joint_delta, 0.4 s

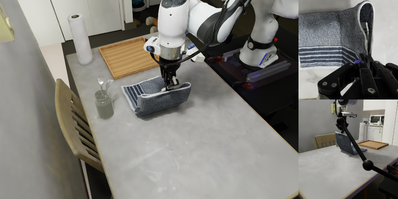R joints 18 26 -7 -98 4 123 15, 648 141 213, -1 1 -100, 12 99 1, 9. Camera 964 632 803, -28 -60 -75, -90 43 0

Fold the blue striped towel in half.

R466436484455487487420491
